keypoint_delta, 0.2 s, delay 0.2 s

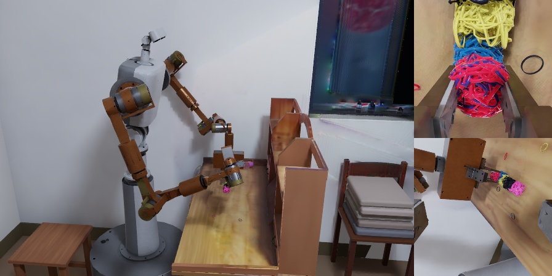R 109 690 1516, 9 47 88, 23 85 -48, 63. L 112 879 1785, 0 100 0, -99 0 10, 20. Camera 914, 0 34 94, 100 0 0

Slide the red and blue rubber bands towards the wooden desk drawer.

R500500500501504498499496502 L500500500505500500496500501
